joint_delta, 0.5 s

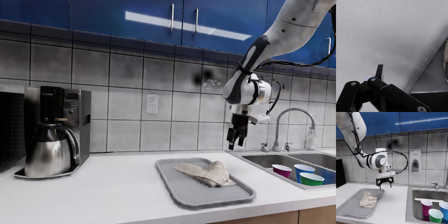R joints -5 17 -4 -123 3 148 -39, 595 -97 122, 13 -2 -99, -42 91 -7, 87. Camera -61 439 311, 96 -28 -4, -27 -96 5

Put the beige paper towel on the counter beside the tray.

R618444538458490449685501
